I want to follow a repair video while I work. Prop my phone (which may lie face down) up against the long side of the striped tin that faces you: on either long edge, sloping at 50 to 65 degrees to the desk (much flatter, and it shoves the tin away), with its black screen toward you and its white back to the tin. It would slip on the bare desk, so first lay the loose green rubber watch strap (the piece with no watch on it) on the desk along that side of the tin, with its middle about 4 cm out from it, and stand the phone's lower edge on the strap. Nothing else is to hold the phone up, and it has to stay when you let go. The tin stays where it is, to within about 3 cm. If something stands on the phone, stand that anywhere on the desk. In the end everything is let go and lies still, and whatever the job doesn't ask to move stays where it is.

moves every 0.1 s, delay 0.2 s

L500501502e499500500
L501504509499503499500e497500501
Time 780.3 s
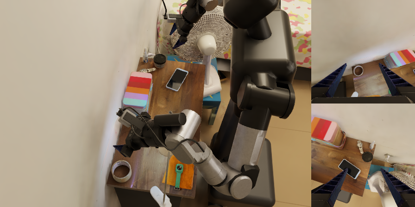C555 R523752525446584493488500599104e617710547 L470722373427559535541497591104e562723331

L502507520498507499500e493500503
L503511529497510498500e490500505
L504515537495512498500e487500506
L507518543494515498500e485499507
L512520548493517497500e484499508
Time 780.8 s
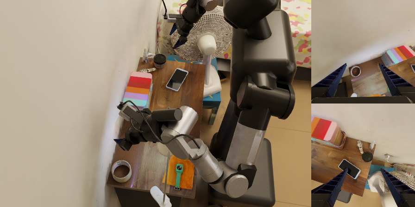C555 R523752525446584493488500599104e617710547 L471726385433562541552500585104e559723333

L516523552492519497500e482498510
L520526553491521498500e481497511
L525529553490523497500e481497512
L530530551489524498500e479495513
L535532547488524498500e480494513
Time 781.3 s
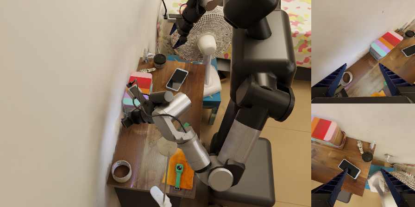C555 R523752525446584493488500599104e617710547 L479738409451571551577507564104e551722338

L538535541487525498500e480493514
L540536534486526499500e480493514
L542537527485525499500e481492514
L542538519485525500500e482491514
L541538510484525500500e483491512
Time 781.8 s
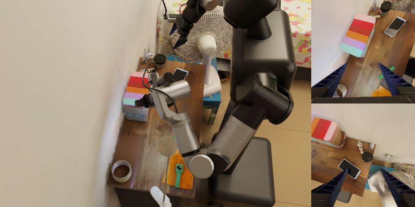C555 R523752525446584493488500599104e617710547 L501757432479586548598515515104e540718345

L539538501484523500500e484490512
L536536494485522500500e486490511
L532534487485521500500e488490510
L527531482485519500500e488490510
L523528479486518500500e490491509
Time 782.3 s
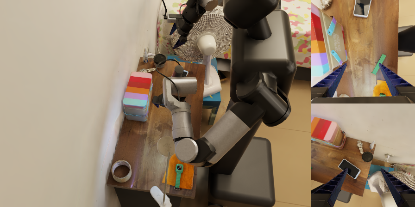C555 R523752525446584493488500599104e617710547 L520775433495595529595514473104e532714351

L519524477487516500500e491491507
L514520477489513501500e492492506
L510516478490511501500e494493505
L508512481492509500500e495494504
L505509486494507500500e496496503
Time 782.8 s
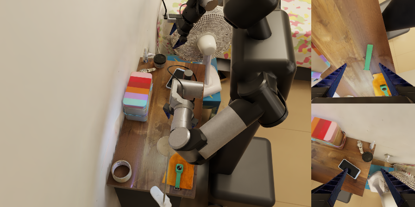C555 R523752525446584493488500599104e617710547 L531789420500600506582503443104e528710355

L502505492497504500500e498498502
L500502497e499499501
hold
hold
hold
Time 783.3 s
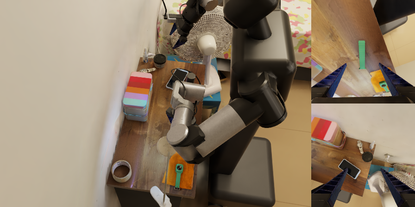C555 R523752525446584493488500599104e617710547 L532791417500600500578500438104e526708356

hold
L500502501500500500460
L500504501500500500460
L501505502500500500460
L502506501500500500472
L502506501500500500485
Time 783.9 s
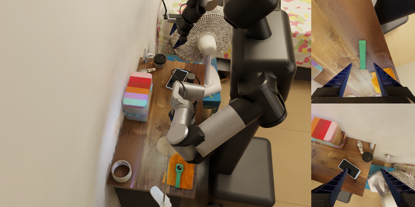C555 R523752525446584493488500599104e617710547 L532792417499600500578501438064e526708356

L502506501499500499495
L502505502
L502505502
L502506501
L502506501
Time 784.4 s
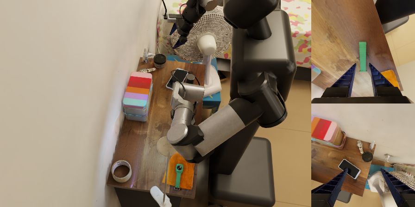C555 R523752525446584493488500599104e617710547 L532795417500600499578500438042e527710357

L502506501
L502505502500501500500
L502504501
L501504501
L501503500
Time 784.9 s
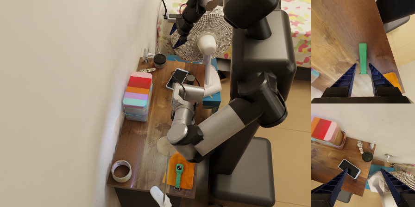C555 R523752525446584493488500599104e617710547 L532797418499600499578500437042e527711358

L502503500
L502503500
L501503500
L501503500
L502503501
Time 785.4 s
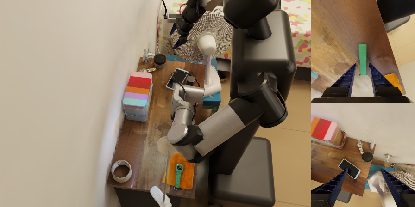C555 R523752525446584493488500599104e617710547 L532798418499600499578500437042e527712358

L502503501
L501503500
L501504500
L500500500
hold
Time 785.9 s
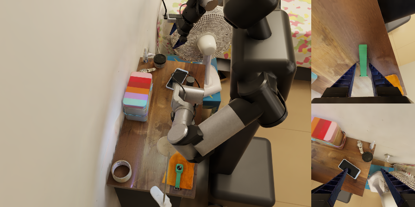C555 R523752525446584493488500599104e617710547 L532799418499600499578500437042e528712358

L500499500
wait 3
L500500500500500500469
L500500500500500500469
L500500500500500500482
L500500500500500500491
L500500500500500500491
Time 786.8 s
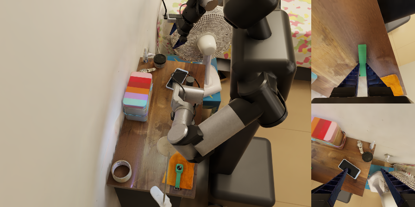C555 R523752525446584493488500599104e617710547 L532799418500600499578500437020e527712358

L500500500500500500491
L500492500
L500485500
L500474501
L500467501
L499479502
L499494501
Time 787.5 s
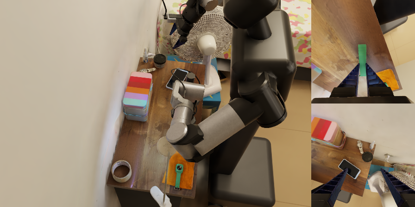C555 R523752525446584493488500599104e617710547 L532791418500600499578499437020e526709358

hold
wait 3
L498501503500498501490e499501503
L489504511501493505490e497501511
L478508521502487509490e494502521
L471510529503483511490e493502529
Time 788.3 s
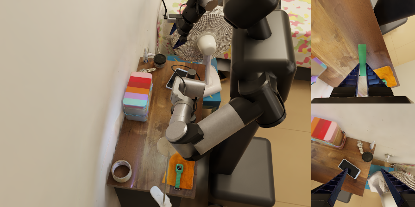C555 R523752525446584493488500599104e617710547 L531788419498600500580502440020e525707359

L465509535504481514490e493501535
L463507537506481516490e494499537
L465504536507483515490e496498535
L468501532507486514490e498497532
L475499527506489511490e499497526
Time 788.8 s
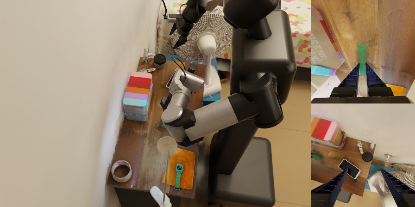C555 R523752525446584493488500599104e617710547 L514792436473596504592527471020e522707374

L485499516504494507490e500498516
L493499507501498503490e500499506
hold
hold
hold
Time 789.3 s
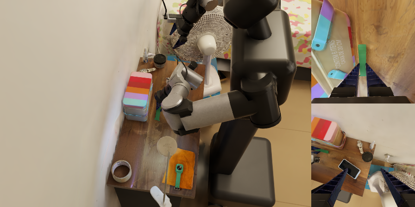C555 R523752525446584493488500599104e617710547 L506791445460591506590541486020e521707384

hold
L499502501
L498504501
L498505501
L498505500
L498505500
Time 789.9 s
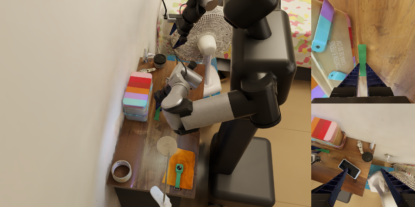C555 R523752525446584493488500599104e617710547 L505792446460591506590541486020e521707384

L498505500
L499506501
L499505501
L499505500
L498505500
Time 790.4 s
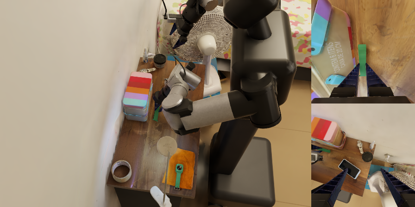C555 R523752525446584493488500599104e617710547 L503794446460591506590541486020e522708385

L498506500501500500490
L498505501
L500505499
L500504499
L501504500
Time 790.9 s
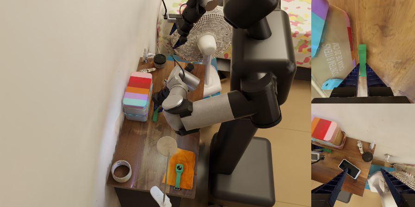C555 R523752525446584493488500599104e617710547 L502796446459591507590541486020e522709385

L501504500
L501503500
L501502500
hold
hold
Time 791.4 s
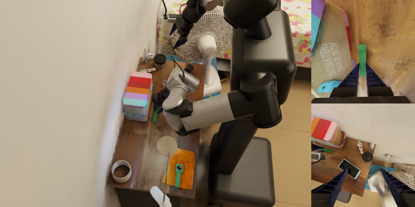C555 R523752525446584493488500599104e617710547 L502797446459591506590541486020e522709385

L501500500500500500514
L501499500500500500514
L501497500500500500510
L502497500
L507485499
L512473498
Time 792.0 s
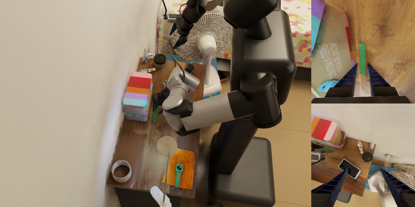C555 R523752525446584493488500599104e617710547 L503797446460591507590541486033e522708382

L508468488508500499500
L501467477515500497500
L499468470517500497500
L502468473518501497500
L503469472518500497500
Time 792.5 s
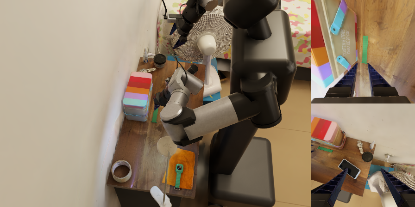C555 R523752525446584493488500599104e617710547 L505782438462590522591540493033e522700364

L501468472518500497500
L501468471517500497500
L500468471517500497500
L501469471517500497500
L499469470517499497500
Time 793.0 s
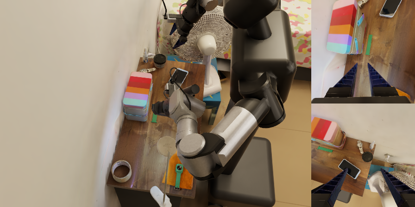C555 R523752525446584493488500599104e617710547 L505765423468580551594535505033e535684332

L500483482509499498500
L498497492
hold
hold
hold
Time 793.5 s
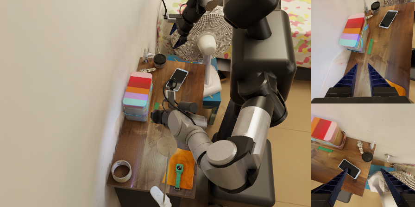C555 R523752525446584493488500599104e617710547 L505757415469572562594531511033e548671320

R499501498500499500500e499500500
R497503492500496500500e496499501
R495506485500492499500e491498503
R494510478500488498500e487496505
R493513473500485498500e483495505
R495516470501483497500e481494506
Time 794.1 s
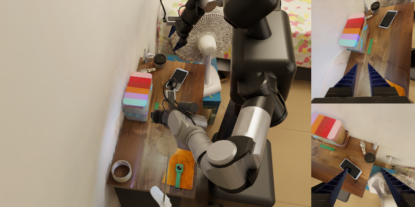C555 R521755519448584487477501597104e613709548 L505757415469572562594531511033e548671320

R498519468502482497500e479492506
R500521469502480497500e479490506
R504524472503480496500e478488506
R508525477503481495500e478486506
R512527482504480495500e479485505
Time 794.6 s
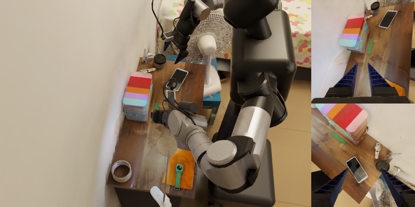C555 R520765503459587474445499584104e603704551 L505757415469572562594531511034e548671320

R513528490505482495500e481484505
R516528496505484495500e482483504
R517526503506485495500e485482504
R518525510506486495500e487482503
R516523515505488496500e490482503
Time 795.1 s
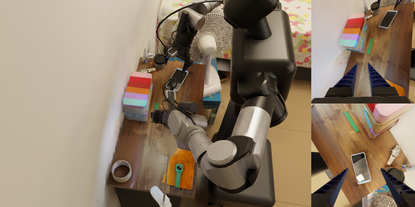C555 R527777498475592470422499563104e595697553 L505757415469572562594531511033e548671320

R516521519505491496500e492484502
R515517519505493496500e493486502
R513514519505494497500e495487501
R510510517504495498500e496490501
R507507514503497498500e498492501
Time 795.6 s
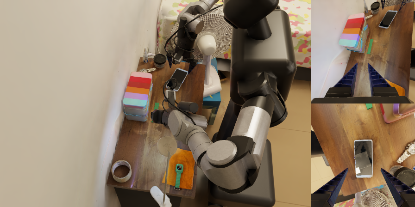C555 R535788505487596475412500547104e590689555 L505757415469572562594531511033e548671320

R504504509e499496500
R501502504e500498500
hold
hold
hold
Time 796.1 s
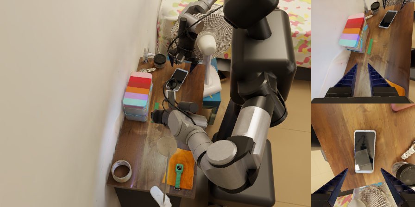C555 R538790510490597478410500543104e589686555 L505757415469572562594531511033e548671320

hold
R500501501500500500490
R500503501500500500490
R501504500500500500494
R501504499
R501504500
R500503500
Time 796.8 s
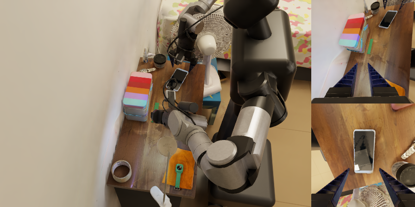C555 R538791510489597478410500544094e589686555 L505757415469572562594531511034e548671320

R501504500
R501504500
R501504500
R501504499
R501505499500501500500
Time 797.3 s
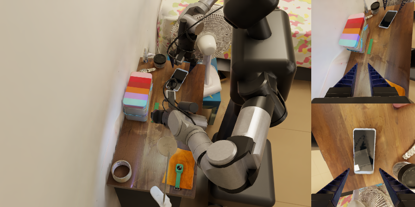C555 R538792510489597478410500544094e589687555 L505757415469572562594531511034e548671320

R501504500
R501504500
R501504500
R501504500
R501504500
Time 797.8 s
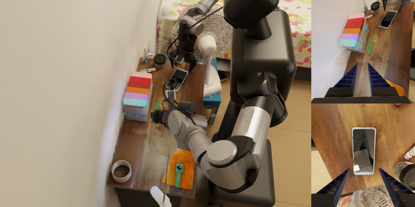C555 R538794510489597478411500545094e589688555 L505757415469572562594531511034e548671320

R501505499
R501504499
R501503500
R501504500
R501505500
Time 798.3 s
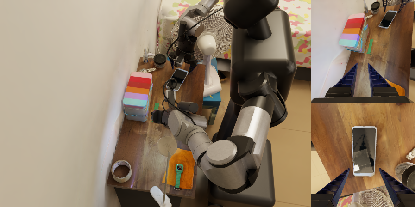C555 R538796510489597478411500545094e589689554 L505757415469572562594531511034e548671320

R501504500
R501504500500501500500
R501503499
R501503499
R501503499
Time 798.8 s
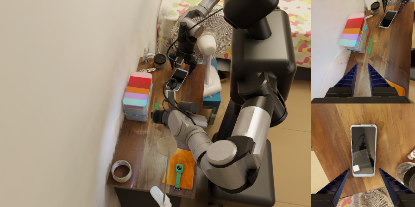C555 R538797511489597478411500545094e589690554 L505757415469572562594531511034e548671320

R501504500
R501504500
R501504500
R501503499
R501503499
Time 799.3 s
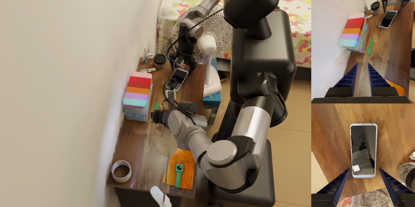C555 R538799511489597478411500546094e588691554 L505757415469572562594531511034e548671320

R501503499
R501504500
R501504500
R500500500
hold
hold
hold
R500500500
R500499500
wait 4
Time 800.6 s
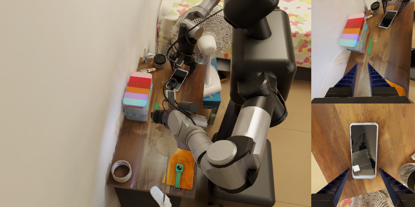C555 R538799511489597478411500546094e588692554 L505757415469572562594531511034e548671320

R500499500500500500466
R500499500500500500466
R499499499500500500480
R499499499500500500488
R499500499500500500488
R500500499500500500488
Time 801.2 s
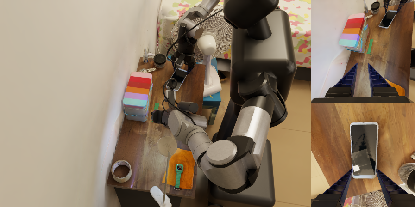C555 R538799511489597478411500546072e588691554 L505757415469572562594531511034e548671320

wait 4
R500492500
R500485500
R493474488500496501490
R488467475500492501490
R484463468499490501490
R486464469499490500490
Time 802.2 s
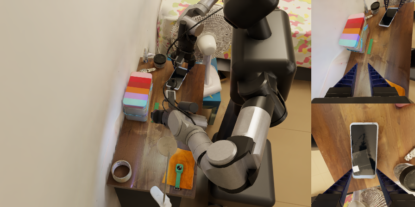C555 R537791507490597478409500542072e587688554 L505757415469572562594531511034e548671320

R491478482500494501490
R496493495
hold
hold
hold
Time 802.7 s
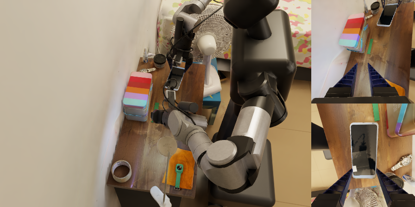C555 R532780498491597477405499532072e581688553 L505757415469572562594531511034e548671320

hold
R500502499e500502500
R498505496499498501490e499506499
R495509491498497503490e500511498
R491511486498495506490e500516497
R489513480497493507490e500522495
R488515474496493509490e501526493
R486516471496493511490e503530491
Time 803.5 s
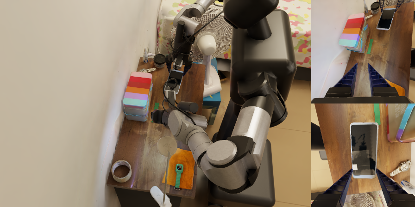C555 R529784494487596474404494526072e581693551 L505757415469572562594531511034e548671320

R486515466495492511490e506534489
R485513462494492513490e509537486
R484511462494493514490e513538484
R485509461494495515490e516539481
R483504462494497516490e520538478
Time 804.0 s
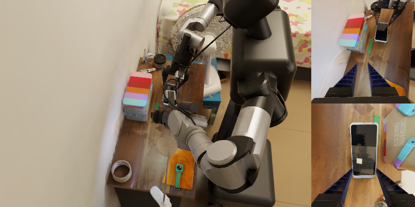C555 R521792474469588463405471510072e586711544 L505757415469572562594531511034e548671320

R484501464495497516490e524537475
R483497469496499517490e527535472
R484494475497502517490e530532470
R485492481498503516490e531528468
R487491488500504515490e532524466
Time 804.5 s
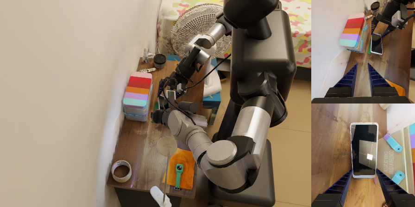C555 R511791457445570456419442509072e598729531 L505757415469572562594531511034e548671320

R488491495502506514490e532520465
R490491500503507513490e532516464
R492492506504508511490e530512465
R494494511506508510490e528508466
R496495513507508508490e526505467
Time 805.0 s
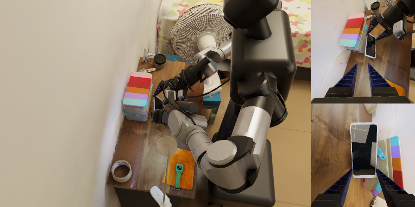C555 R505786455425556464437424512072e612739515 L505757415469572562594531511034e548671320

R499496514506507506490e523503469
R500497514506506505490e519501474
R501499514506506504490e515499478
R502500511505505502490e512499481
R502500508504504501490e509499486
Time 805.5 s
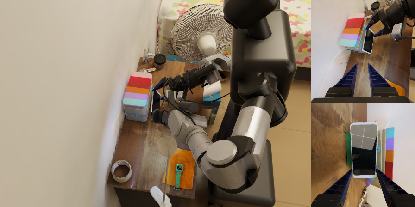C555 R503783462414548482450414508072e624742499 L505757415469572562594531511034e548671320

R501500505502502501490e505499492
Re503499497
hold
hold
hold
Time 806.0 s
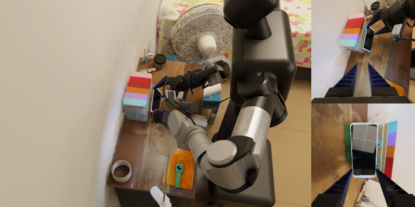C555 R504783465413548487451413506072e627741495 L505757415469572562594531511034e548671320

hold
R499501500
R499502500
R498503500
R497503500e491501515
R497502500e489501517
R499501498
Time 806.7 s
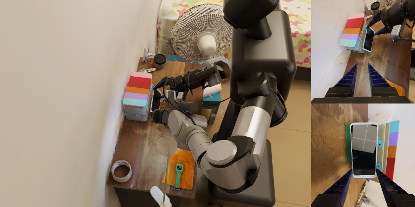C555 R503784465413548487451413507072e627741495 L505757415469572562594531511034e548671320

R499502498
R499503499
R498503499
R498502499e493501508
R498502500e492501510
